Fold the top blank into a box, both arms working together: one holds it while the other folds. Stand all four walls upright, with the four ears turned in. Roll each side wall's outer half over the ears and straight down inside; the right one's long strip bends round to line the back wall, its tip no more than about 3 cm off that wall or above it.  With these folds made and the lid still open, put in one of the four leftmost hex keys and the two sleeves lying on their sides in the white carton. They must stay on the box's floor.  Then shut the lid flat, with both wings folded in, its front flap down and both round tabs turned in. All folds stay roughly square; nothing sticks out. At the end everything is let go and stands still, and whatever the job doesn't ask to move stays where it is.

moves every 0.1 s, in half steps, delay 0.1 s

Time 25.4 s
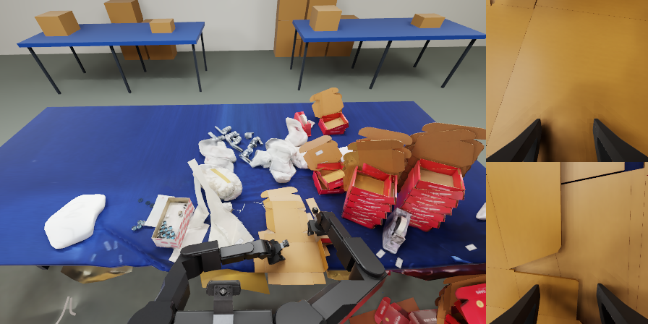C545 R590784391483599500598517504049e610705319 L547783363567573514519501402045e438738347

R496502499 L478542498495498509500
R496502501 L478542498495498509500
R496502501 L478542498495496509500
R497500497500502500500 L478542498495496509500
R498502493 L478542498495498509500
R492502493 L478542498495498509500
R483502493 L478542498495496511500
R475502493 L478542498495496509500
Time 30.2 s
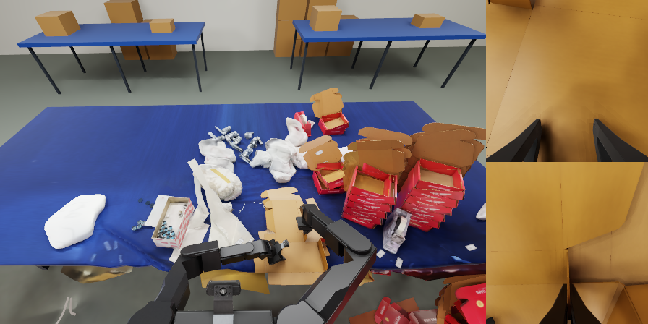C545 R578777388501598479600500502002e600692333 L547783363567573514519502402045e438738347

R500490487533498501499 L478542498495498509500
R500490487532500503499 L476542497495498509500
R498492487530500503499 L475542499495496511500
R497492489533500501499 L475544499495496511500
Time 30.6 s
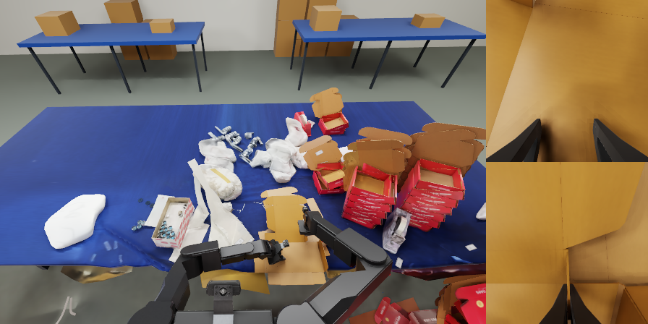C545 R578775386500600505600500502002e609690323 L547783363568572514519502402045e438739347

R497494489533498501499 L476544497495498511500
R497494489533498501499 L476544497495498511500
R497494489531500501499 L475544499497496512500
R498496487531500501499 L475544499497496512500
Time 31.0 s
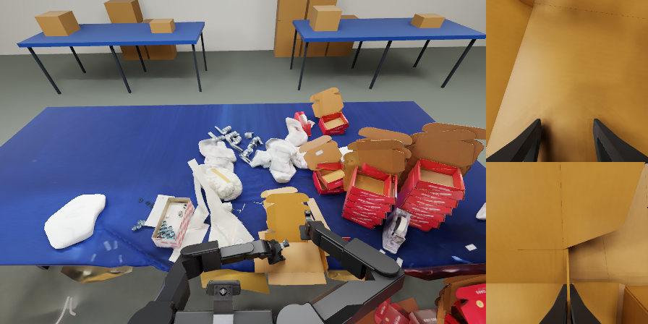C545 R578773383500596527600500502002e614691314 L547783363568572514519502402045e438739347

R498496487533500501499 L476544497495498511500
R498496487533500501499 L476544497495498511500
R498496487531500501499 L475542499495496511500
R497498489531500501499 L475544499495496511500
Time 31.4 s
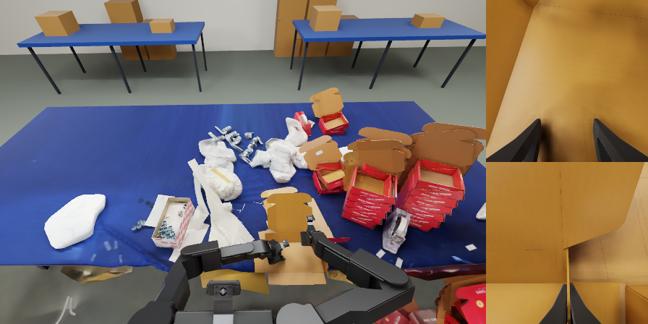C545 R578773381499587549600500502002e618692306 L547783363568572514519502402045e438739347

R498500487533500501499 L476544497495498511500
R498500487533498501499 L475544499495498511500
R497498489531498501499 L475542499497496512500
R499500489531500501499 L475544499497496512500
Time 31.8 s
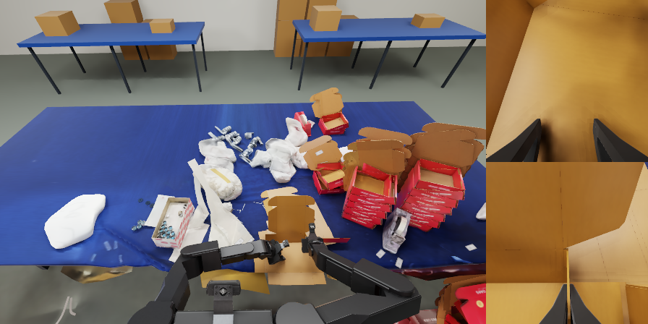C545 R578773378499574567600500502002e620694301 L547783363567572514519502402045e438739347

R497502489533500501499 L476544497495498511500
R499502489533500501499 L476542497495498509500
R499502489531500501499 L475542499495496511500
R499502489531500501499 L475544499495496511500
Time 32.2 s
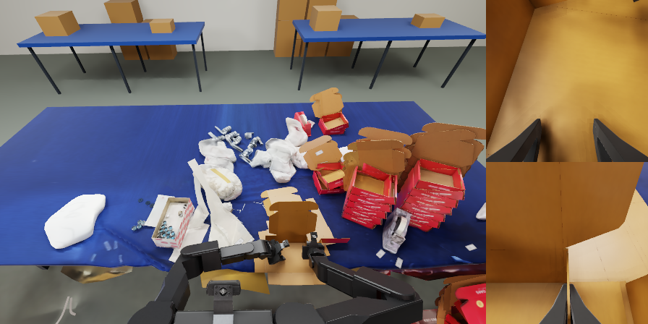C545 R579774376499557582600500502002e621697299 L547783363567572514519502402045e438739347

R498504491531500501499 L475542499495498509500
R498506493533500501499 L475544499495498511500
R497508495533500501499 L475544501497496512500
R496508499533500501499 L475544501497496512500
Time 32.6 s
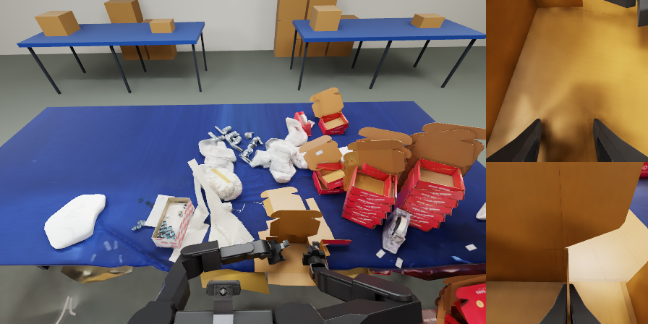C545 R579775372499537593600499502002e621701298 L547783363568572514518501402045e438739347

R496508499533500501499 L475544501495496511500
R495506503521500500499 L475544501495496511500
R496502507508500500499 L475544501495496511500
R494500507 L475542501497496512500
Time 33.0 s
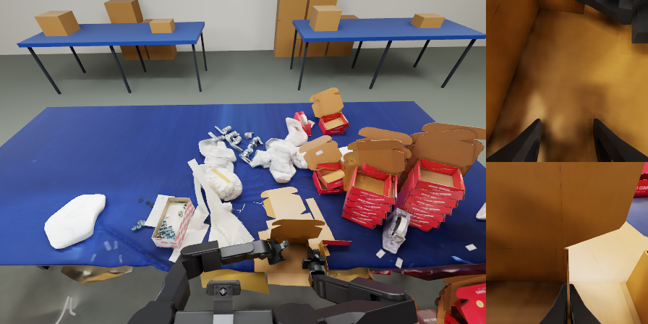C545 R579776371499522597600499502002e620706299 L547783363568572514518501402045e438739347

R495498509 L475542501497496512500
R495498509 L475542501495496511500
R495496509 L475542501495496509500
R495496509 L475542501497496510500
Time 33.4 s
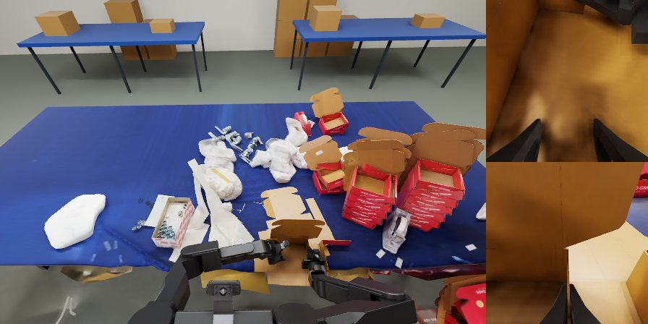C545 R579776371499522598600499502002e620706299 L547783363567573514519501402045e438739347

R496496507 L475542499495496511500
R497496503 L475542499495498511500
R499496502 L475542499495498509500
L475542501497496510500
